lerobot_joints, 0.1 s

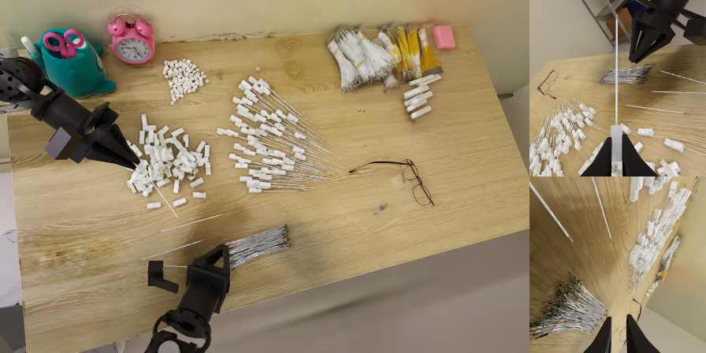R joints -20 -61 65 111 49 -26 11, 511 -196 66, 81 31 -50, 35 43 83, 11. L joints -1 30 -23 -103 -7 -14 46, 481 23 130, 29 -92 -25, -84 -13 -52, 8. Camera 407 -173 776, 35 5 -94, 72 -65 24
{"right_j1.pos": -19.6, "right_j2.pos": -61.5, "right_j3.pos": 64.6, "right_j4.pos": 110.9, "right_j5.pos": 48.7, "right_j6.pos": -25.9, "right_j7.pos": 11.0, "right_grip.pos": 12, "left_j1.pos": -1.3, "left_j2.pos": 29.8, "left_j3.pos": -23.0, "left_j4.pos": -103.4, "left_j5.pos": -6.6, "left_j6.pos": -14.3, "left_j7.pos": 45.6, "left_grip.pos": 8}

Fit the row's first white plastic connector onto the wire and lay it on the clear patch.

{"right_j1.pos": -19.6, "right_j2.pos": -61.5, "right_j3.pos": 64.6, "right_j4.pos": 110.9, "right_j5.pos": 48.7, "right_j6.pos": -25.9, "right_j7.pos": 11.0, "right_grip.pos": 16, "left_j1.pos": -5.6, "left_j2.pos": 30.2, "left_j3.pos": -17.6, "left_j4.pos": -104.1, "left_j5.pos": -12.2, "left_j6.pos": -20.1, "left_j7.pos": 51.6, "left_grip.pos": 0}
